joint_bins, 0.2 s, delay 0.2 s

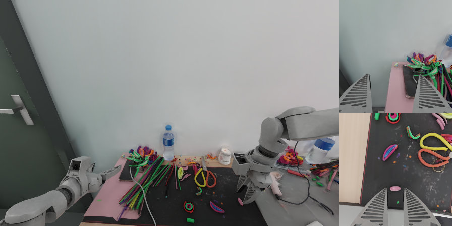R joints 80 -67 -155 -125 30 -35 46, 394 -284 47, -1 9 -100, 100 7 0, 40. L joints 82 11 -22 -145 -16 53 -13, 500 320 96, 88 -8 -47, -9 -100 0, 119. Base. Camera 42 27 615, 89 0 -46, 0 -100 0

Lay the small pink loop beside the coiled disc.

122 130 129 132 127 132 126 85 128 128 128 128 128 128 128 252 128 128 128
